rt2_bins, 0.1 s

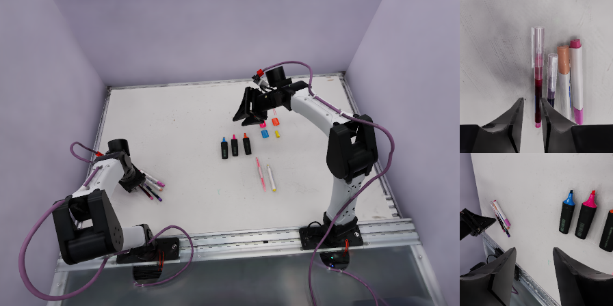R 398 -34 167, 25 73 -64, 8 -67 -74, 45. L 224 361 37, 22 23 -95, 69 -72 -2, 20. Camera -137 27 889, 48 -2 -87, -7 -100 -2

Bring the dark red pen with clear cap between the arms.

0 128 128 128 128 128 128 124 128 128 125 128 128 128 200
